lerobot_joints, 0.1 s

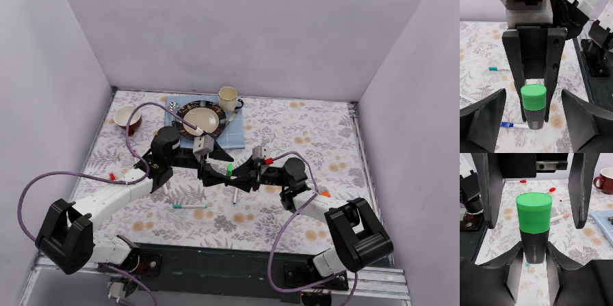R joints 27 88 33 64 -62 10, 241 -5 196, 0 100 6, 100 0 -3, 25. L joints -30 78 50 19 60 6, 244 -3 248, 1 -100 -8, -100 -1 3, 66. Camera -132 -20 943, 53 2 -85, 7 -100 1
{"right_j1.pos": 27.3, "right_j2.pos": 87.9, "right_j3.pos": 32.8, "right_j4.pos": 64.0, "right_j5.pos": -61.9, "right_j6.pos": 10.0, "right_grip.pos": 28, "left_j1.pos": -29.7, "left_j2.pos": 78.0, "left_j3.pos": 50.1, "left_j4.pos": 18.5, "left_j5.pos": 60.0, "left_j6.pos": 6.1, "left_grip.pos": 72}

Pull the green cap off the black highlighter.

{"right_j1.pos": 27.3, "right_j2.pos": 87.9, "right_j3.pos": 32.8, "right_j4.pos": 64.0, "right_j5.pos": -61.9, "right_j6.pos": 10.0, "right_grip.pos": 0, "left_j1.pos": -29.7, "left_j2.pos": 78.0, "left_j3.pos": 50.1, "left_j4.pos": 18.6, "left_j5.pos": 60.0, "left_j6.pos": 6.1, "left_grip.pos": 68}
